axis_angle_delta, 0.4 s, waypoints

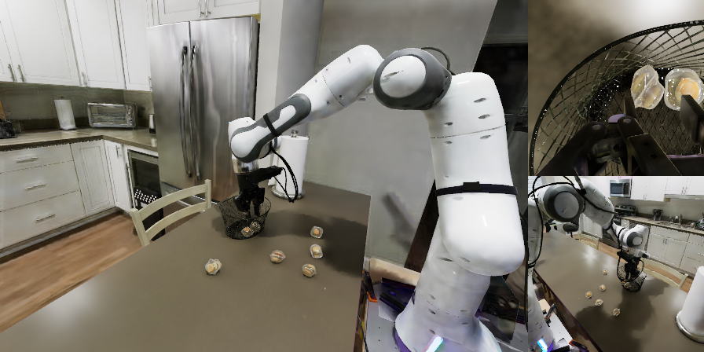R 563 -82 70, -21 1 -98, 28 96 -5, 41. Camera 224 558 483, 40 -85 -33, -89 -45 7

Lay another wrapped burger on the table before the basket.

position: -0.2 -0.9 -0.5; rotation: -0.71 0.49 -0.51 0.9; gripper: 4.1
